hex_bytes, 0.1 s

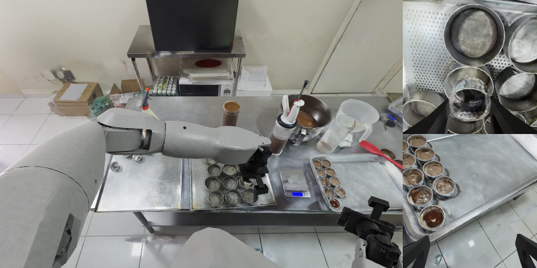R 556 726 211, 47 63 62, 86 -15 -49, 89. L 193 750 371, 1 100 0, -99 1 -17, 40. Base. Head 31 51. Camera 825, 0 78 63, 100 0 0

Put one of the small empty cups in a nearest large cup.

80080080080080080001A7BA7E98408097F07F794D800800800800800
